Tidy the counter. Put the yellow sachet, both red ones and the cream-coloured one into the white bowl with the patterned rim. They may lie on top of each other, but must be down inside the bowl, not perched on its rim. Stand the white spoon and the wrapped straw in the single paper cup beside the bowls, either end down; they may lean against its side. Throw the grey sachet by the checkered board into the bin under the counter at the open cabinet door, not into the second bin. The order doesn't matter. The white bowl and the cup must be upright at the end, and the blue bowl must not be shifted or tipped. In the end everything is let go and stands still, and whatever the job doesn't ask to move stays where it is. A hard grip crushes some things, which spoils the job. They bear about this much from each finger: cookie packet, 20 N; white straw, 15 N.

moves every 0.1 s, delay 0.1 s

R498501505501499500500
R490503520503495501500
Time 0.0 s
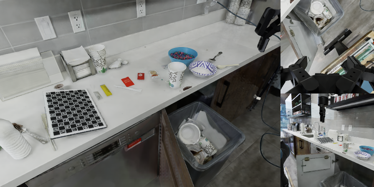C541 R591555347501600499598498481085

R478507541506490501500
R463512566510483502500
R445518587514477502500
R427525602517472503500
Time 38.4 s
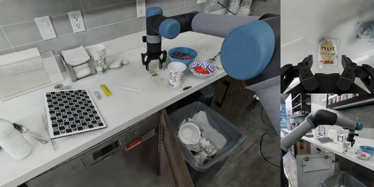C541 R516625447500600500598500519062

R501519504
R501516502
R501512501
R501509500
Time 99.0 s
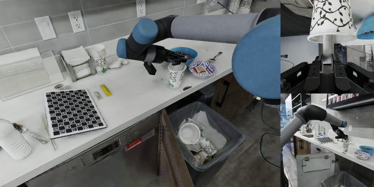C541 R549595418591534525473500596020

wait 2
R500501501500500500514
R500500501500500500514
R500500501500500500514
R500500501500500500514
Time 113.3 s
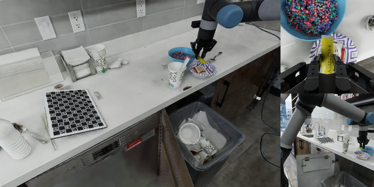C541 R580609446498599510599500516025

R517497495
R508497497
R505497499
R503497499
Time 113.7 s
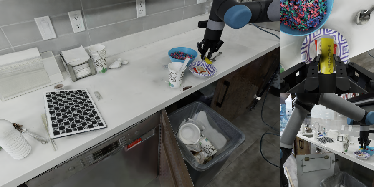C541 R585609444499600510599500515025

R502497499
R501498499
R501499500
hold
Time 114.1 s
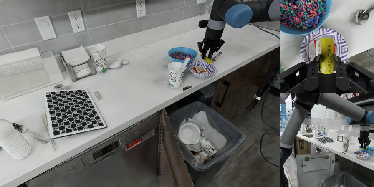C541 R586608444499599510599500514025

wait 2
R499514501
R499539500
R499551499
R499547499
R500535499
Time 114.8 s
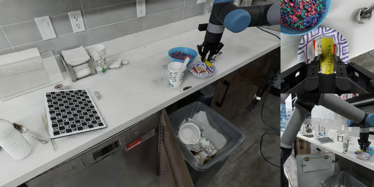C541 R586616444499599510599500514025

R500522499
R499513500
R499508500
R499505500
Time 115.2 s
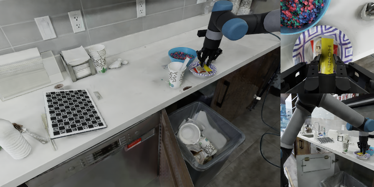C541 R586620443499599510599500514025

R499504500
R499502500
hold
hold
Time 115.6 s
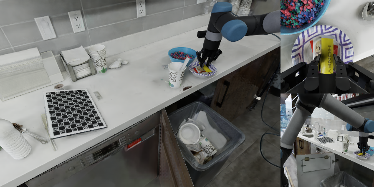C541 R586621443499600510599500514025

hold
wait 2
R500499500500500500508
R501499500500500500508
R501499500500500500508
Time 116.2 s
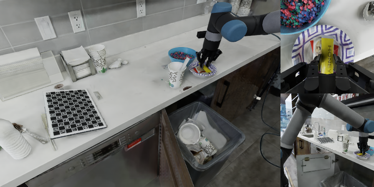C541 R586622443499600510599500515025

R501498500501500500508
R500493500
R500487500
R500482500
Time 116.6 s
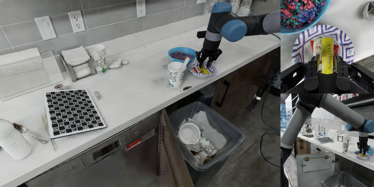C541 R586621443499599510599500515033

R501478500
R501475501
R500473501
R500472501
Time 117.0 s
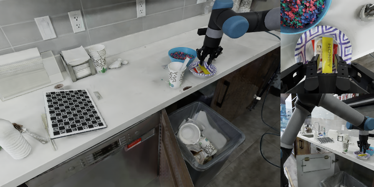C541 R586616443499599510599500515033

R500478501
R500484501
R501490501
R501494501
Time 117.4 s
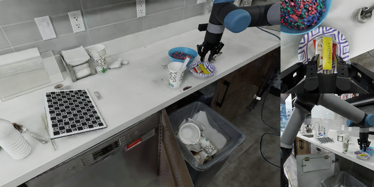C541 R586612443499599510599500515033

R501496500
R500498500
hold
hold
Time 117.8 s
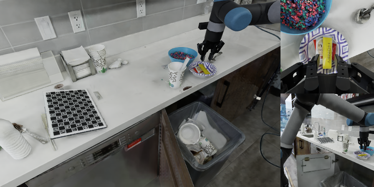C541 R586611443499599511599500515033

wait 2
R494501502
R477500506499498500500
R450500511499496500500
R417500514498493500500
R382501514498490500500
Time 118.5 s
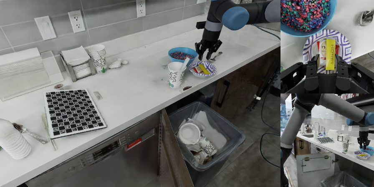C541 R581610445499599511599500516033

R398502510498491500500
R373504503498490500500
R350507492498488500500
R375507490498490500500
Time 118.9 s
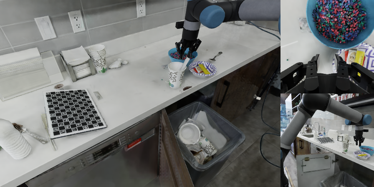C541 R551610448498600509597500525033

R351510476498488499500
R388509478498491499500
R365512461498489499500
R397511467498492499500
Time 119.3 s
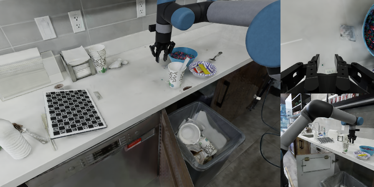C541 R519611444497600508594500533033

R372515448498490499500
R402513457498492499500
R381516438498490499500
R410514450499492499500
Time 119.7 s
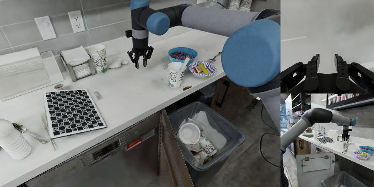C541 R492613434497600507592500540033

R394517432499491498500
R389520418499490498500
R411518431499492498500
R413519424499492499500
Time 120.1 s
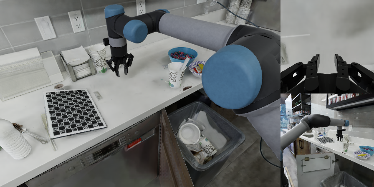C541 R470615420497600506589499546033

R425518429499493499500
R440516440499494499500
R458513456499496499500
R475510472
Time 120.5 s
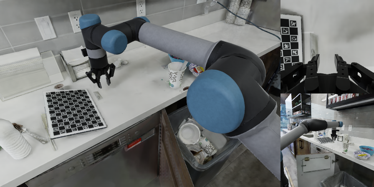C541 R452618404497600506586499552033

R487508484
R494506492
R497505496
R499505497
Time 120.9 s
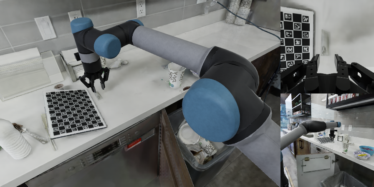C541 R447619399498600506585499553033

R499505498
R500504499
R500503500
hold
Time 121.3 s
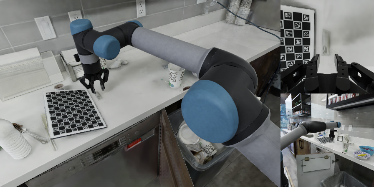C541 R447620399498600505585499553033

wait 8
R499504501
R497510503500502500500
R495515504
R494520505500503500500
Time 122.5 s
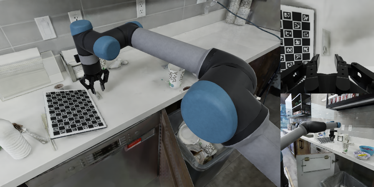C541 R447621399498600505585499553033

R494520504500503500500
R496521503
R497521502
R498517501
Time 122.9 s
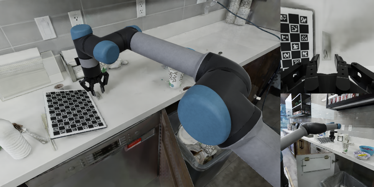C541 R445626400498600505586499551033

R499515500
R499514499
R500512499
R500511499
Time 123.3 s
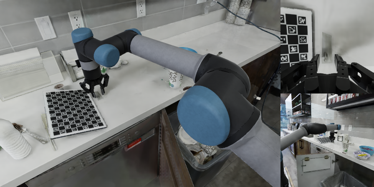C541 R445628401498600505586499550033

R500509499
R500508499
R500507499
R500506499
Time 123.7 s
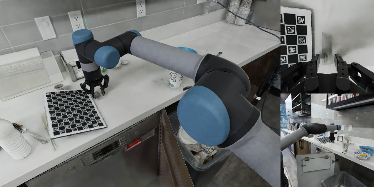C541 R445630401498600505586499550033

R500506499
R500505499
R500504499499500500491
R500503499500500500491
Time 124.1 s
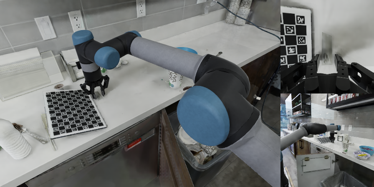C541 R445631401498600505586499550033

R500502499500500500491
hold
R499498499
R500498499
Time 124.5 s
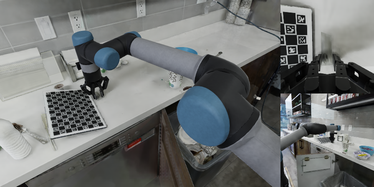C541 R445631400498600505586499550025

R500498499
R500498499
R500496499
R500495499
R501489500
R503484502
R504479503
R506476504
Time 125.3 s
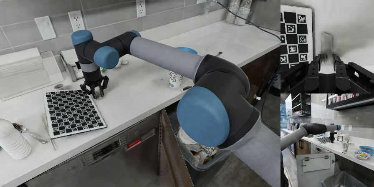C541 R445630400499600505587499550024

R507473505
R505476505
R504480504
R502484503
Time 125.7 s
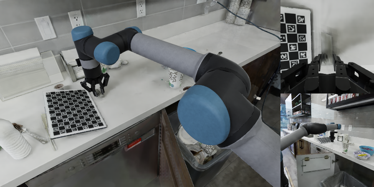C541 R446626400499600504587499550024

R501487503
R501489502
R500490502
R500491502
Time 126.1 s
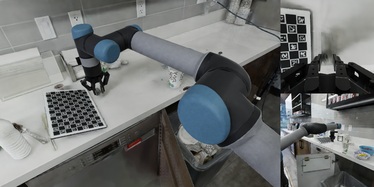C541 R447625401499600505587499550024

R500493501
R500496501
hold
hold
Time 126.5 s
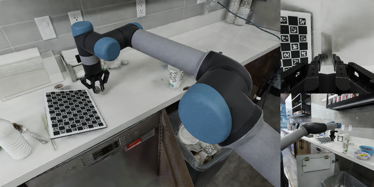C541 R447622401498600505586499550024

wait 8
R502500501
R507496505500501500500
R515489511500502500500
R526480518500503501500
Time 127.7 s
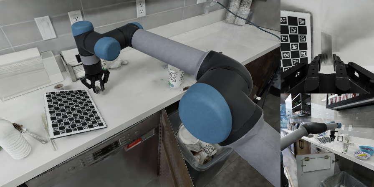C541 R447622402498600505587499550024

R539470525501504501500
R552462530502505501500
R565455533502506502500
R578450533503507502500
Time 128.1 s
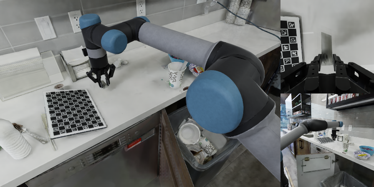C541 R455617407498600506588499547024

R590447531503508502500
R602445526503509502500
R612446519503510502500
R621449511504510502500
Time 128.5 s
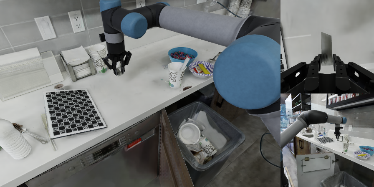C541 R479603416497600508591500541024

R595462505503508502500
R600466497503508502500
R604471488504509502500
R615474478504509502500
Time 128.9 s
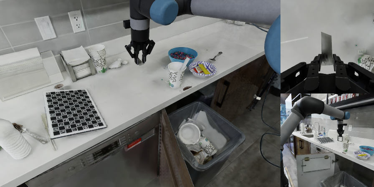C541 R504594417496599511594500534024

R622478468504510502500
R596485471503508501500
R595491464503508501500
R593497457503508501500
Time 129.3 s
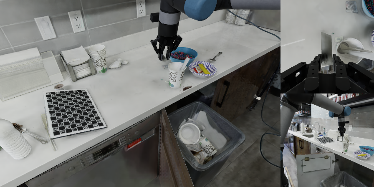C541 R527589411496599514596500527024

R597502449504509501500
R598508442504509501500
R593513438504509501500
R585518438504508501500
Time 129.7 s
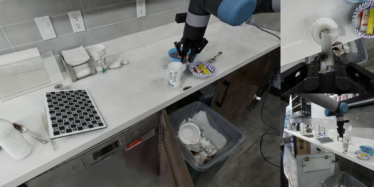C541 R553589399496598518598500519024

R574521440503508500500
R563523444503507500500
R551522451503506500500
R540519460502505500500
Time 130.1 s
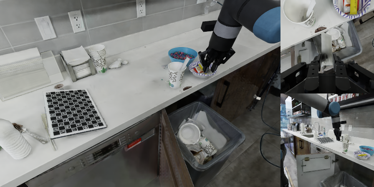C541 R569593386497598521599500513024

R529515470502503500500
R518510481
R511506489
R505503494
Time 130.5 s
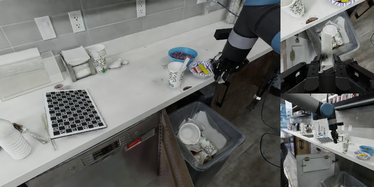C541 R577597378498597522599500510024

R503501497
R501500498
hold
hold
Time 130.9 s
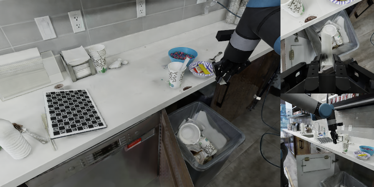C541 R577598377498597523599500510024

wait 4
R500504503
R499514510
R498530520
R497550531
R497571540
R497591545
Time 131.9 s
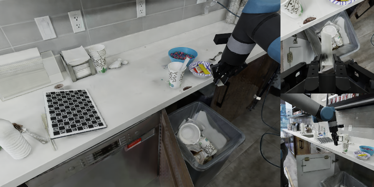C541 R577603381498597523599500510024

R498608545
R500622540
R501597528
R503602521
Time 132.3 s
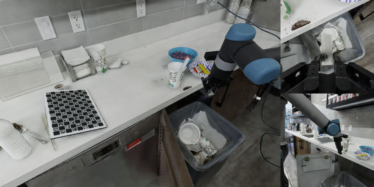C541 R577627392498597523599500510024

R505605513
R507613507
R509615499
R510609492
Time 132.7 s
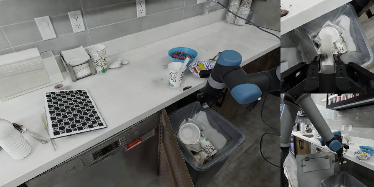C541 R578652397498597523599500510024

R510597487
R509580485
R506559486
R504538490
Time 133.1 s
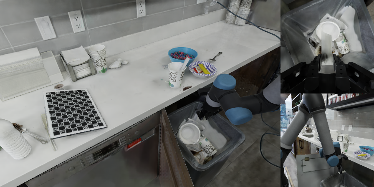C541 R580675394498597523599500510024

R502523493
R501512496
R500507498
R500504499
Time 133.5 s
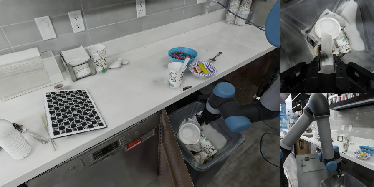C541 R581682393498597523599500510024

R499503499
R499502499
hold
hold
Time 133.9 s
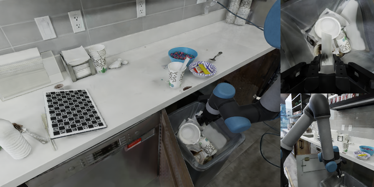C541 R581683392498597523599500510024

hold
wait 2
R500499500500500500540
R500499500500500500540
R500499500500500500540
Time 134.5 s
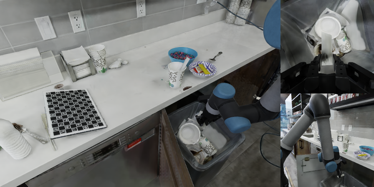C541 R581683392498597523599500510025

R500499500500500500540
R500498500500500500540
R500497500500500500533
R500497500500500500521
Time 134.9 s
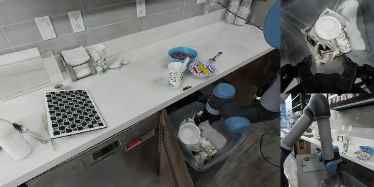C541 R581683392498597522599500510065

R500497500500500500520
R500498500500500500508
hold
hold
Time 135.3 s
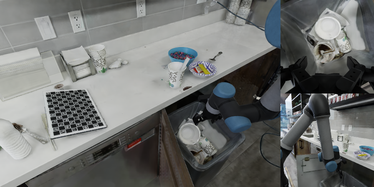C541 R581682392498597522599500510085

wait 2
R500497501
R501487502499500500500
R503473503498499500500
R505456503496498499500
R507439501495497499500
R510424498494496499500
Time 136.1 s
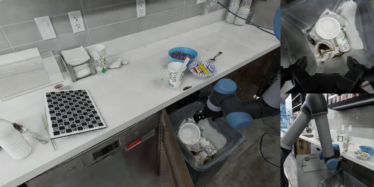C541 R581675392498598520599500511085

R512412492494496499500
R513406485493495499500
R514404477493495499500
R514408471494496499500
